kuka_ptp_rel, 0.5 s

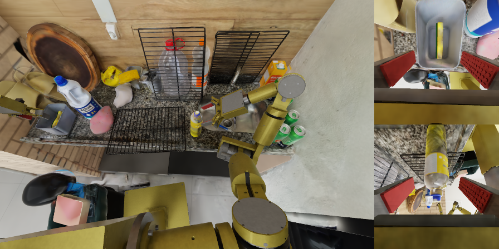R joints -54 74 -68 106 75 -131 -46, 434 -388 328, 14 75 -64, -98 19 1, 81. L joints -145 -71 126 -93 -43 116 -33, 566 407 299, 20 -2 -98, -12 -99 -1, 81. Torso joints 219. Base. Camera 94 -281 916, 46 -5 -88, -14 -99 -2

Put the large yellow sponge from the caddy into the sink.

R: PTP_REL {A1 3.17, A2 -2.37, A3 -0.87, A4 -0.62, A5 3.92, A6 -0.25, A7 3.95}
R: GRIP(83.0)
L: GRIP(82.6)
